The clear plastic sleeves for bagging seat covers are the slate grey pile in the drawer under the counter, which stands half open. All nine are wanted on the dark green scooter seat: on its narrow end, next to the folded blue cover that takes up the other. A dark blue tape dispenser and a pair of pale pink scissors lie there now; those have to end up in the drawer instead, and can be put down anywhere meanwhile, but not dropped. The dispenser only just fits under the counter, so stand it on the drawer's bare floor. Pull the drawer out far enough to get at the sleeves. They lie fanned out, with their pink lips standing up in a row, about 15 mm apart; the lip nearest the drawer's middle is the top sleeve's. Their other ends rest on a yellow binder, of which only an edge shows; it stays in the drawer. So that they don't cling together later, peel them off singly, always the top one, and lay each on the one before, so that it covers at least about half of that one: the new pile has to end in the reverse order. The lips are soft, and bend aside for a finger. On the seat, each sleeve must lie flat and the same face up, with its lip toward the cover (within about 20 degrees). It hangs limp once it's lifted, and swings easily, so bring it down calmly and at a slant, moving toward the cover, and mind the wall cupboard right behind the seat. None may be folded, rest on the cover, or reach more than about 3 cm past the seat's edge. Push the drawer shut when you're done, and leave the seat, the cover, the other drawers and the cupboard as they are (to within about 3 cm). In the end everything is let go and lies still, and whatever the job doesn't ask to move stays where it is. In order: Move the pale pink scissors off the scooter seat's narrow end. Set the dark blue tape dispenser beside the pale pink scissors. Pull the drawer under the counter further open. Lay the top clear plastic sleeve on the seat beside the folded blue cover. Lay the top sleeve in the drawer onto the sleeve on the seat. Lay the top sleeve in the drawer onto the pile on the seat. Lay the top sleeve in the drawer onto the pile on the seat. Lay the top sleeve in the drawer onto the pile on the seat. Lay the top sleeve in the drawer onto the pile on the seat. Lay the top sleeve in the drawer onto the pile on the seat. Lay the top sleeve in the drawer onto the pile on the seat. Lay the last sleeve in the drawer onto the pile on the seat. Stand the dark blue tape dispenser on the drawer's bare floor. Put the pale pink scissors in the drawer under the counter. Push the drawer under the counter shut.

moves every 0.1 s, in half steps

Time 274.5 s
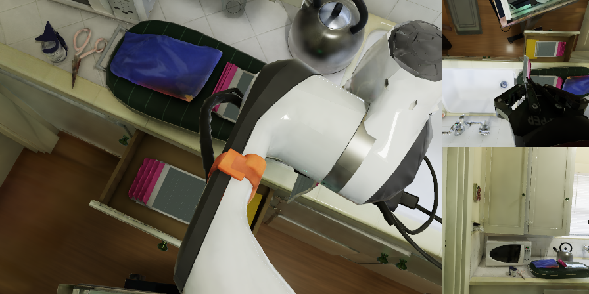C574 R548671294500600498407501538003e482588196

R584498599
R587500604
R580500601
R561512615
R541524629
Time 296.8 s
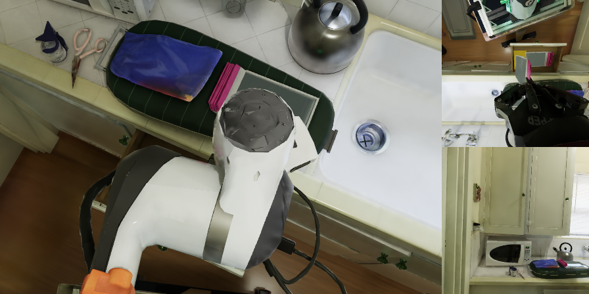C574 R512677281501600500408501539003e474597167

R598440556502494503496
R582458556
R585470562
R588476567
R584480564
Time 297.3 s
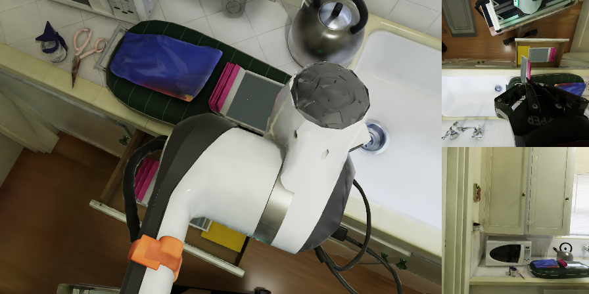C574 R525671285500600500408499539003e477593175

R589486568
R595490574
R585492573
R590494579
R592494585
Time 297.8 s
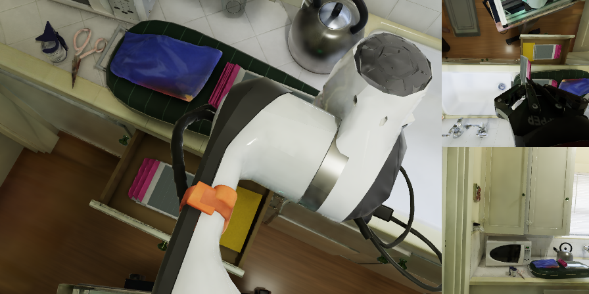C574 R539670291500600498408500538003e481589187

R584494583504496500496
R585496589504496500496
R590496593506496499496
R580496590506496499496
R583498595506496499496
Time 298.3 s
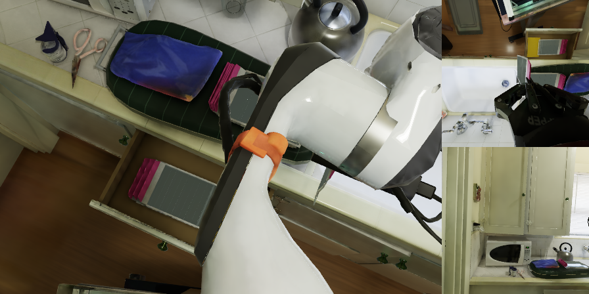C574 R553670297500600497408501539003e485587201

R585500598506496499496
R577500596506496499496
R554516608506496499496
R528528618506496499496
R511530614505494497496
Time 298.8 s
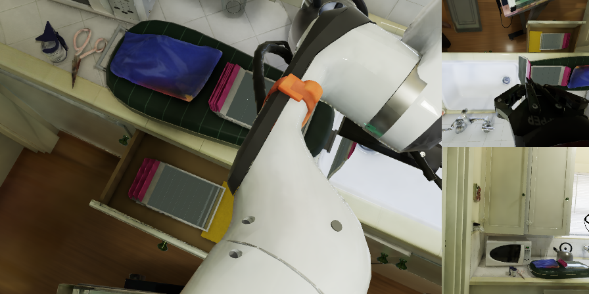C574 R560673307498600497408499539003e488588215

R484534607507494496496
R463536598507496496496
R444536591508498498496
R432538586510500497496
R427544580510500497496
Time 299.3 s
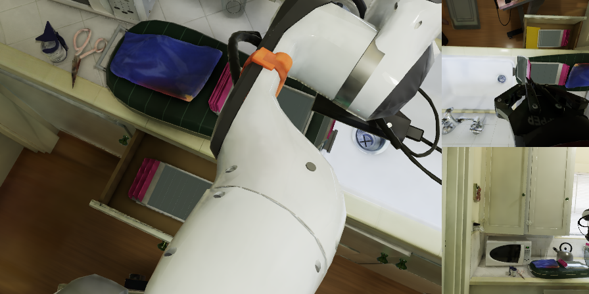C574 R552680318499600496407501537003e488589222

R425550574510500497496
R428556570508500498496
R429560569508502498496
R429564569509502499496
R448548561509502499496
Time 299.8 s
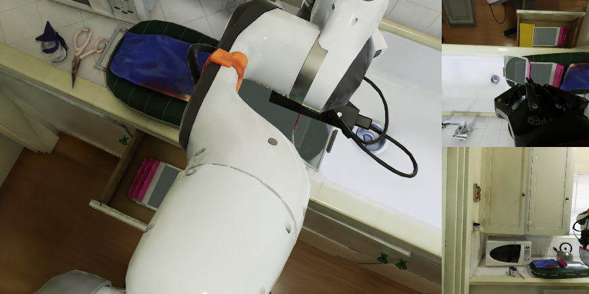C574 R539690325499600496407501536003e486589225

R448550561509502499496
R446554562511502498496
R436562565511502498496
R448552558509502499496
R444554558509502499496
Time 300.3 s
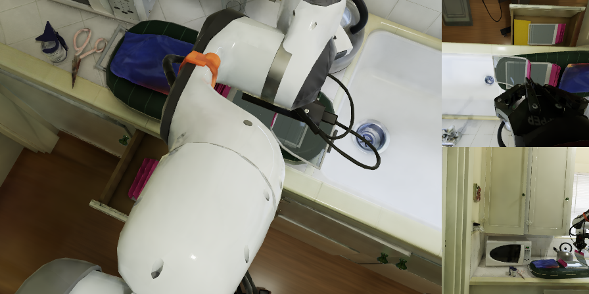C574 R529699329500600496407501536003e484590229

R443558561509502499496
R435566564509502499496
R446554557509502499496
R444558558509502499496
R440560560509502499496
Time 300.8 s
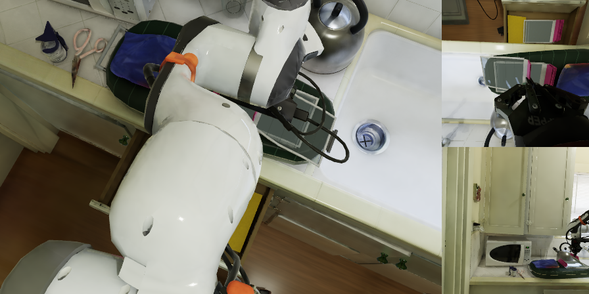C574 R520708334500600496407502536003e483592234

R434562562509502499497
R443554557507502500497
R448550554507502500497
R455544550507502500497
R461540548508502502497
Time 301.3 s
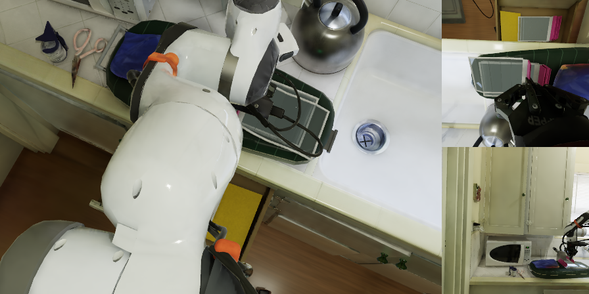C574 R511716338500600496407502536003e481594239

R464536549508502502497
R467532547509502499497
R471528545509502499497
R472526544509502499497
R473524541507502500497
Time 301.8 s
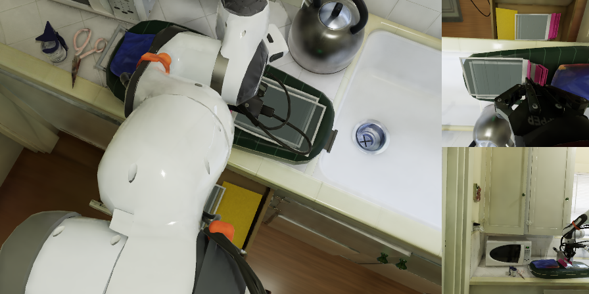C574 R507720340500600497407501536003e480595242

R473524541507502500497
R473524541507502500497
R478522541507502500497
R481518539507502500497
R486514539507504500497
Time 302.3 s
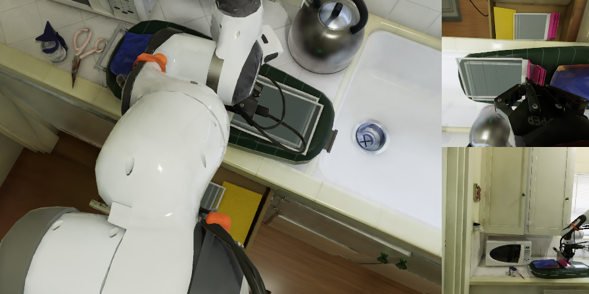C574 R505722341500600497407501536003e480596243

R487512538507504500497
R487512538507502500497
R487512538507502500497
R489512532507502500497
R495508524
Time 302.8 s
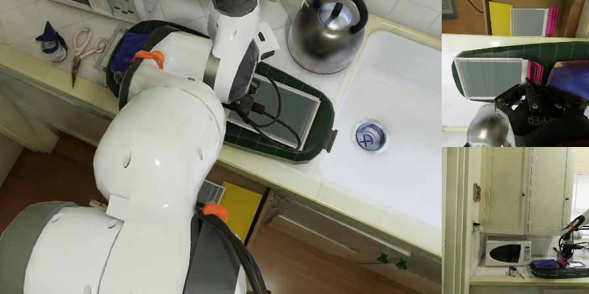C574 R503723344500600499407500537003e479596245

R500504512
R505500504
R507496500
R506496499
R503496498
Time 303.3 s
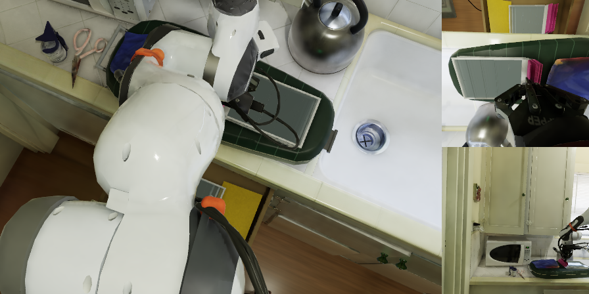C574 R504723346500600500407500537003e479597246

R502498496
R500498496
R500498496
R500498496
R500498496
R500498496
R500498496500498500522
R500496496500498500522
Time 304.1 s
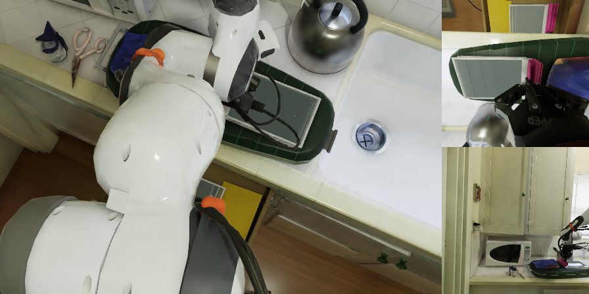C574 R504723346500600500407500538009e479597246

R498478492500498500520
R496460489498498501511
R474448471
R456444452
R450450443
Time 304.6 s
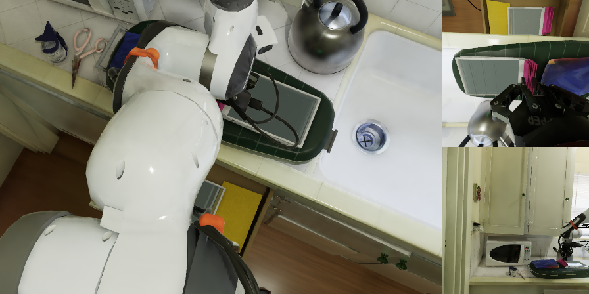C574 R501717345499600502407498536025e479595241

R439470431
R432490424
R426504418495502496500
R444506436
R442506441
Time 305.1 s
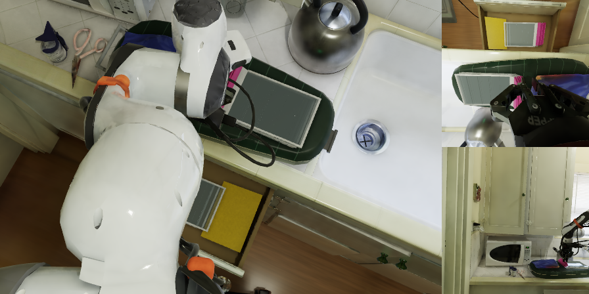C574 R489715334499600500407499536025e478591231

R442506441
R434508435
R449506449
R445506446
R444506445
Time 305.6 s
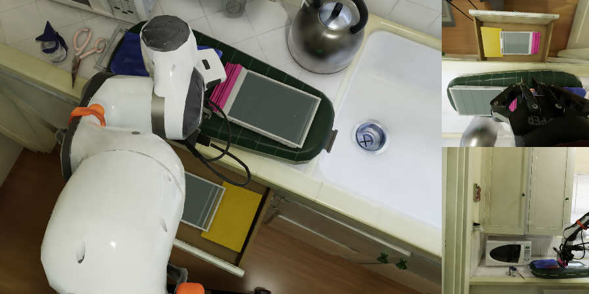C574 R478718326499600499407499536025e477589225

R436508438
R450504450
R449508449
R447512445501500497500
R440520440
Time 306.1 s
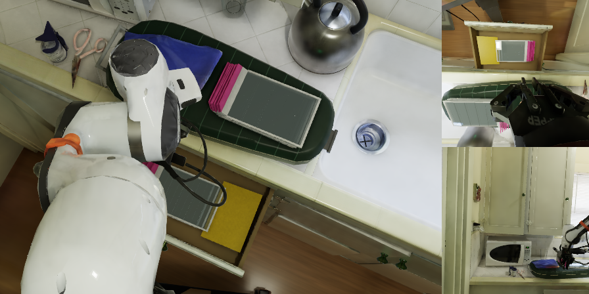C574 R466720316499600499407499536025e477588219

R452516454
R453526456
R455536455
R449548449
R461538461
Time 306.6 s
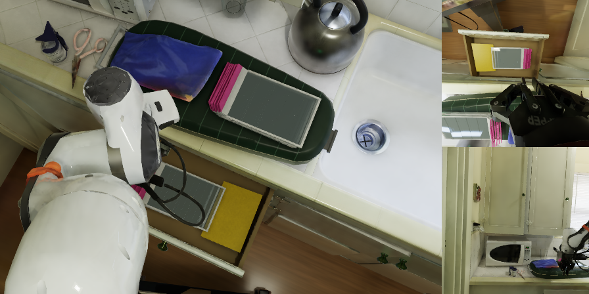C574 R457726308499600499406499535025e475588218

R466550466
R470564473
R469582474
R474570480
R480578486
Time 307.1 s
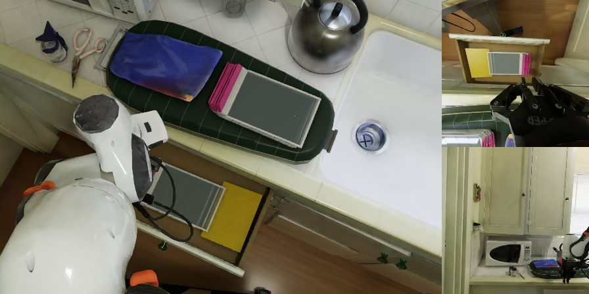C574 R451736302499600500406499535025e473589223

R486586492
R489598493
R490580494
R488586495
R487590498
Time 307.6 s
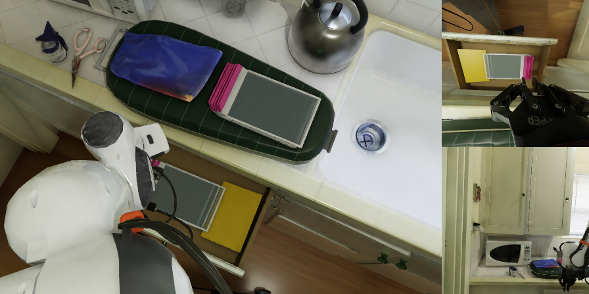C574 R451750301500600501406500535025e468593235

R486600499
R487582501
R485590502
R485594506
R485588506
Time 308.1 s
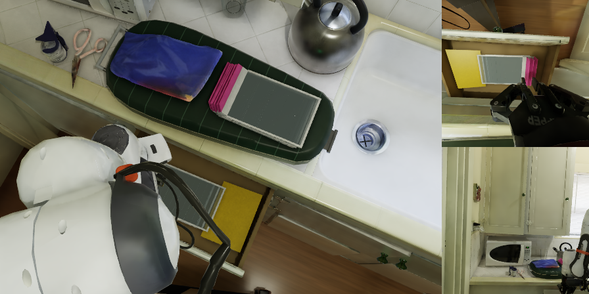C574 R451763300500600501406500534025e464600249

R485594506
R485592506
R485588506
R487568505
R487560505
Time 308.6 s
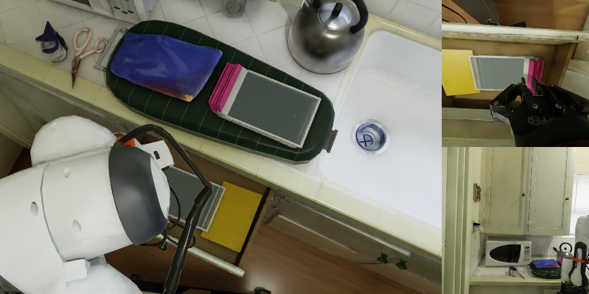C574 R451776299501600500406501534025e460609260

R485550506
R484546505
R486542504
R485540502
R487538501
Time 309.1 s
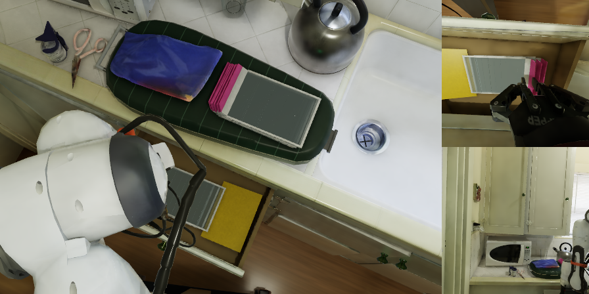C574 R451781300501600500406501534025e458614264

R487538501
R487536501
R487534501
R487526501
R487522501
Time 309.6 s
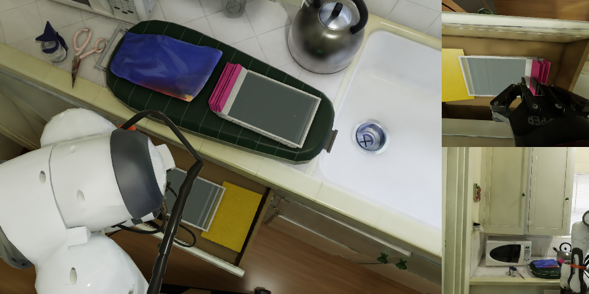C574 R451785300501600500406501534025e457617267

R487516501
R487514501
R487514501
R486514499
R488514500
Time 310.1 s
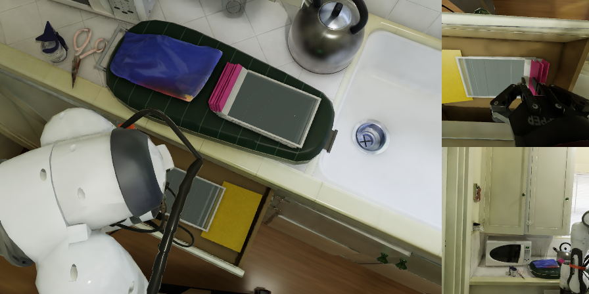C574 R450786300501600500406501535025e457618268

R493510500
R498506501
hold
hold
hold
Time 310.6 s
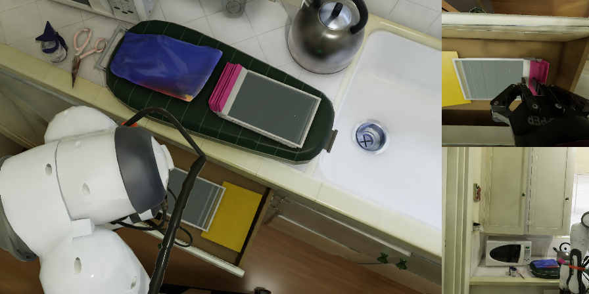C574 R449787300500600500407500536025e458619269

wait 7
R502484499
R502472499
R494450501
R487430501
R490438494
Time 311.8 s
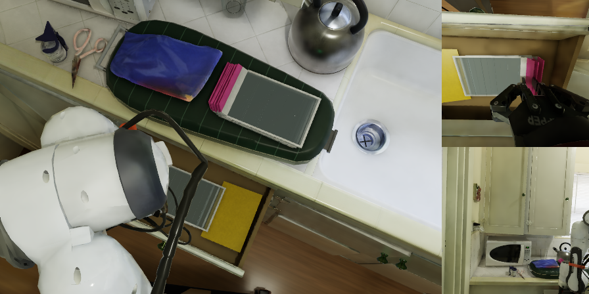C574 R448783302499600501407499536025e458616267

R492452491
R497470483
R501486481
R502492483
R503494485
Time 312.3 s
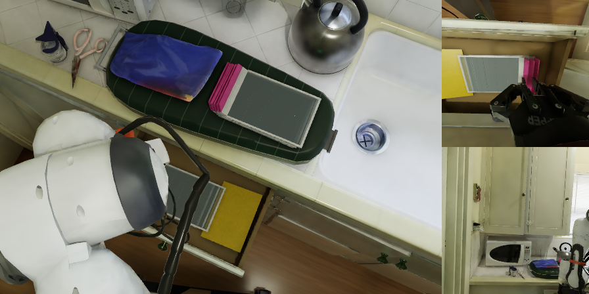C574 R447779302499600500407499535025e459612263

R501492490
R501492495
R502494499
R503496501
R505500501
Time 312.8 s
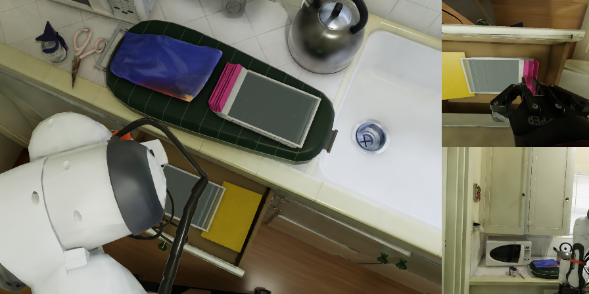C574 R447778301500600499407500536025e459611262

R505502501
R503502501
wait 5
R501514502
R501524502
R501534502
R501540502
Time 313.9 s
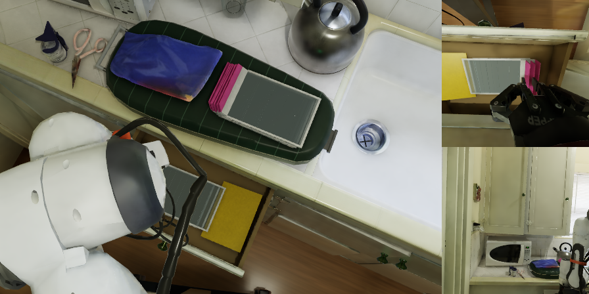C574 R448779299500600498407501536025e458612262

R500542507
R498540513
R497540515
R497538515
R497538515
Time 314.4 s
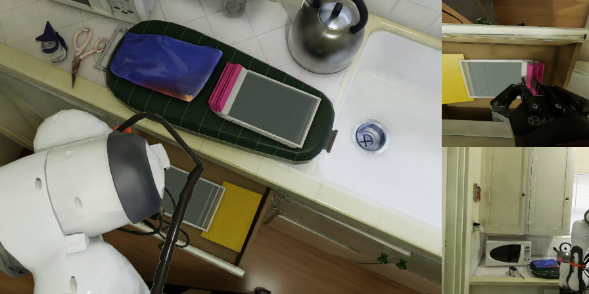C574 R448783299501600498407502536025e457615265

R497532515
R497526515
R497520515
R496516514
R497514511
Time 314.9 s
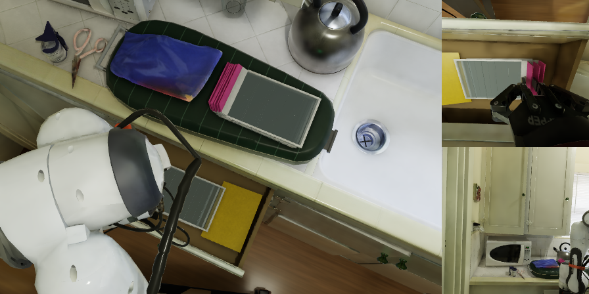C574 R448786300501600499407501536025e457618267

R500510507
R499506503
hold
hold
hold
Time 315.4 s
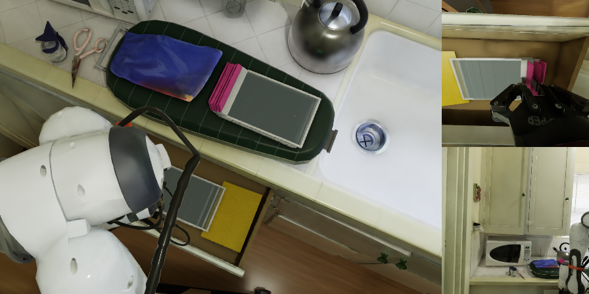C574 R448787301500600500407500536025e456619268

hold
hold
R499496498
R497496499
R497496499
R497496499
R499496498
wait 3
R500496500500498500475
R501498497500500500475
R501498497500500500477
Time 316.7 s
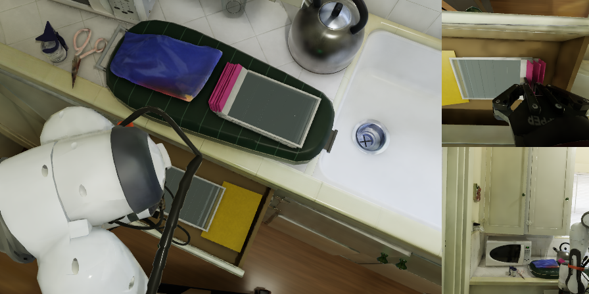C574 R448787301500600500407500536009e457619268

R501498497500500500487
hold
hold
hold
hold
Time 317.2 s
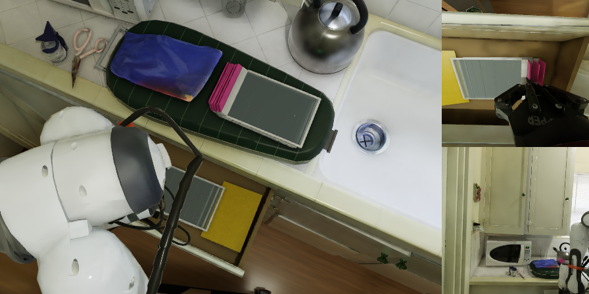C574 R448787301500600500407500536003e457619268

hold
hold
hold
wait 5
R505482497
R509464495
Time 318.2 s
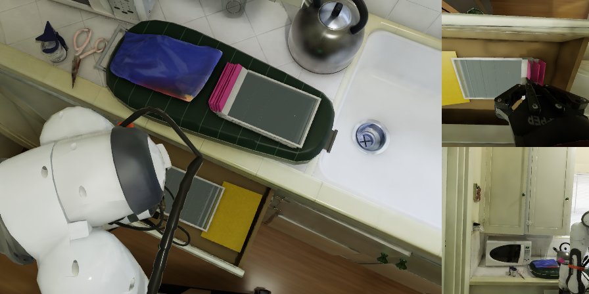C574 R448786301500600500407500536003e458617267

R523424491
R535392489
R549370485
R559360482
R566358478
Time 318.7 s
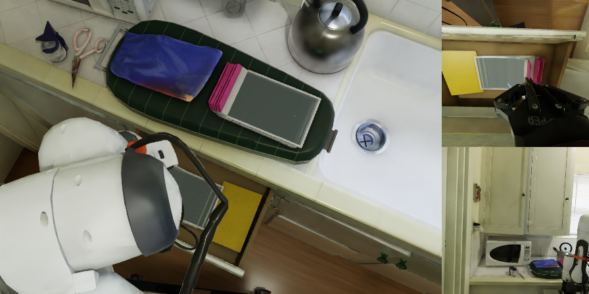C574 R454770299500600500407500536003e464605255

R568362474
R567364472
R564366471
R563366472
R564366474
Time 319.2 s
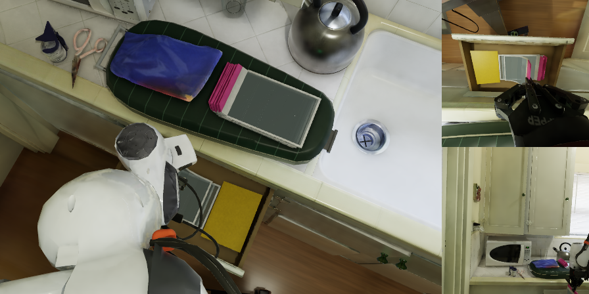C574 R466748295500600499407500536003e474591229

R565366476
R563366477
R563366477
R561366478
R561366478
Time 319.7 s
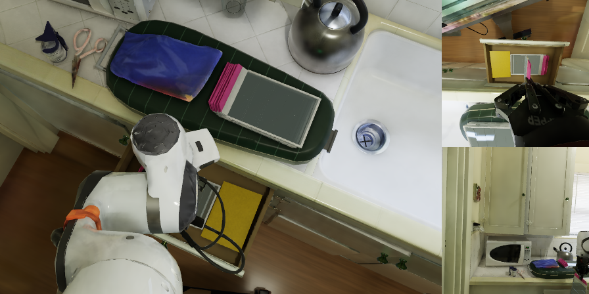C574 R478726291501600498407501536003e478587200

R560366479
R561366481
R562366482
R562364487
R563364489
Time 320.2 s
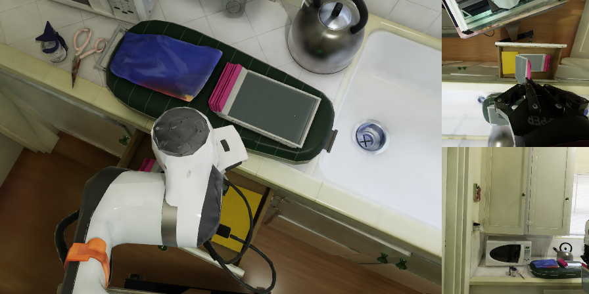C574 R490705286501600499407501536003e478593176

R562364491
R565366492
R572370497501500502496
R580376502
R589386510
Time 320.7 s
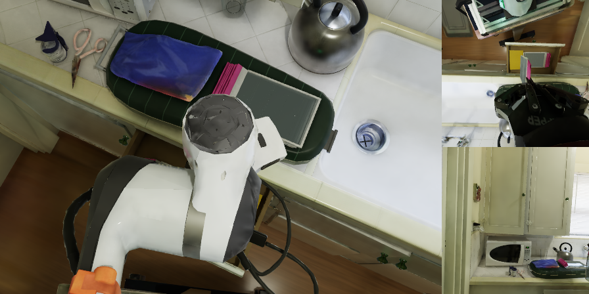C574 R503684283501600501407501537003e477597166

R597396519
R600416527
R598432537
R585450538495500503496
R585462545492500502496
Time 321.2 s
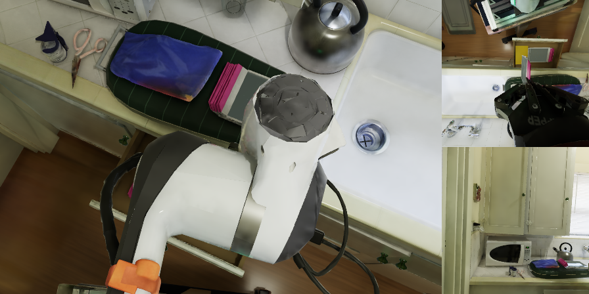C574 R519672285501600503407500537003e478596170

R589470550492500502496
R584474548494500501496e533466585
R590478551e535468591
R592482557
R581482559
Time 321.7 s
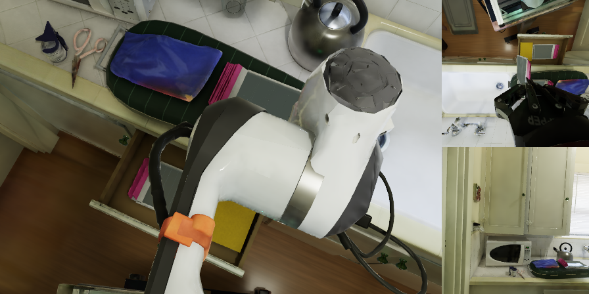C574 R533670289500600501407500538003e481591180

R585486566
R589488573
R581488571
R585488573
R585488578
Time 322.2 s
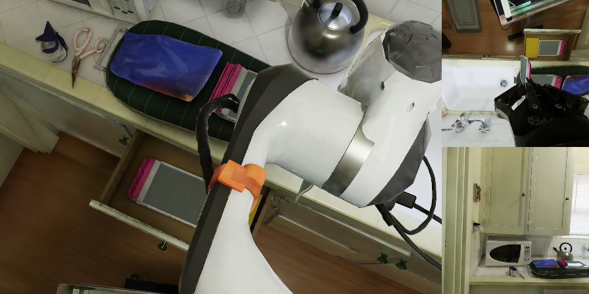C574 R547670295501600500407501537003e485588193

R579488574
R583490579
R585492582
R577492580
R557504594
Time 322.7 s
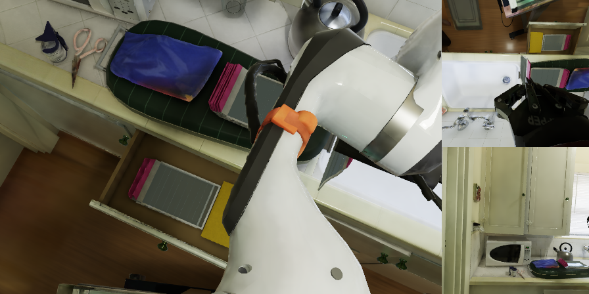C574 R560671303500600500407500538003e488588208

R537516610
R522518605
R492524597
R467526586
R444528579
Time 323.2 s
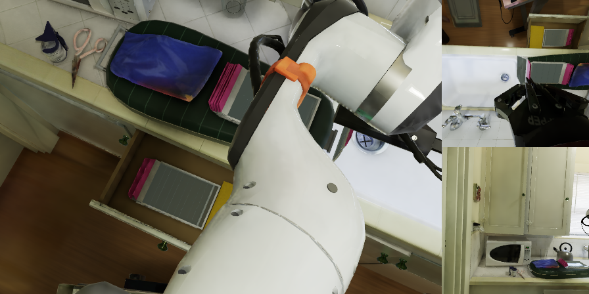C574 R560677314500600498407501536003e489589220

R452514565
R445520560
R439528559504504500496
R430538559505504501496
R444530551505504501496
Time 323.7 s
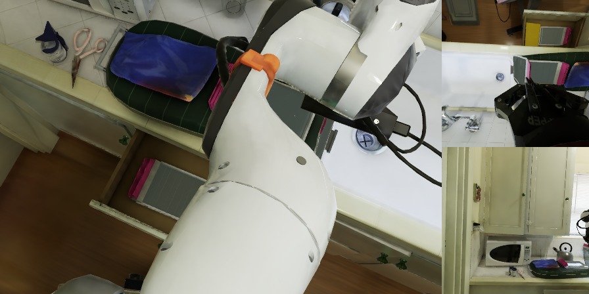C574 R549683321500600498406501535003e487589223

R443534552504504500496
R438540553504506500496
R429548558504506500496
R442540551505504501496
R442544551504504502496
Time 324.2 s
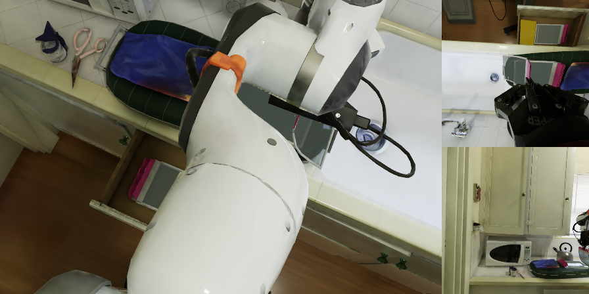C574 R539691326501600498406501535003e486589225

R440548552504506502496
R433554556504506500496
R444544551504506500496
R442548551
R440552552504504502496
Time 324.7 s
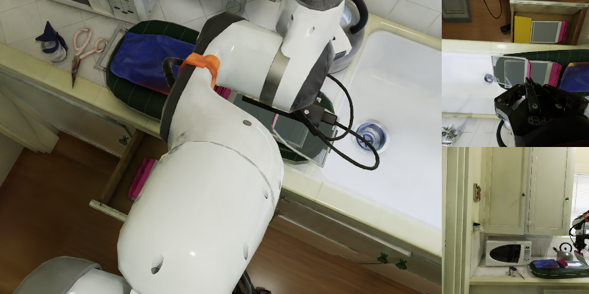C574 R529700331501600498406501535003e484590229

R433558556504504502496
R443548550
R440550552503506501497
R436552554504506500497
R432556554504506500497
